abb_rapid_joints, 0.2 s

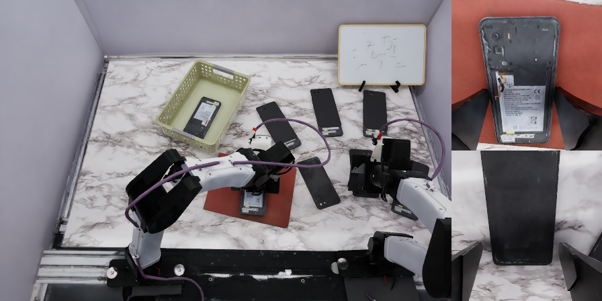R joints -8 65 23 -16 0 0, 224 -333 21, 51 -7 -86, -13 -99 0, 92. L joints -58 109 68 -31 -20 -48, 235 0 22, 45 -6 -89, -12 -99 1, 75. Camera -155 76 940, 49 0 -87, -3 -100 -2
T_ROB_R: MoveAbsJ [-8.0,64.7,22.8,-16.4,0.0,-0.1], vmax, fine, tool0;
T_ROB_R: g_MoveTo 92.0;
T_ROB_L: MoveAbsJ [-58.2,109.3,68.1,-31.3,-19.9,-48.3], vmax, fine, tool0;
T_ROB_L: g_MoveTo 75.4;

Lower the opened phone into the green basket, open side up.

T_ROB_R: MoveAbsJ [-8.3,64.2,23.4,-17.9,-0.3,-0.1], vmax, fine, tool0;
T_ROB_R: g_MoveTo 92.4;
T_ROB_L: MoveAbsJ [-58.2,109.3,68.1,-31.3,-19.8,-48.3], vmax, fine, tool0;
T_ROB_L: g_MoveTo 61.2;
